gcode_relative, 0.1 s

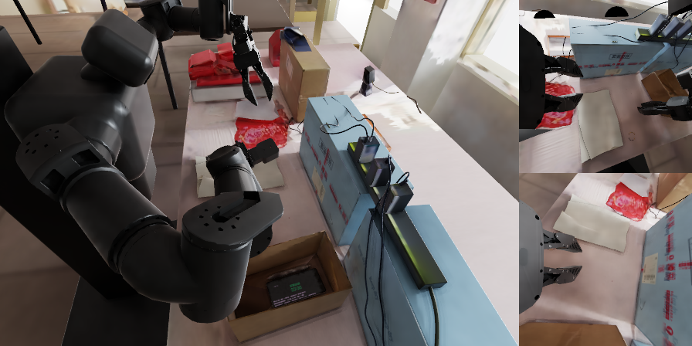R 296 -59 120, 16 31 -94, 31 -92 -25, 36. L 399 230 280, 30 -34 -89, -92 14 -37, 43. Camera 242 -593 788, 12 68 -72, 98 -17 0

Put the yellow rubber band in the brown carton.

T1 G91 G1 X-18.5 Y7.8 Z-10.0 A-2.2 B1.3 C1.0 S36.4
T2 G91 G1 X0.0 Y0.0 Z0.0 A0.0 B0.0 C0.0 S43.6
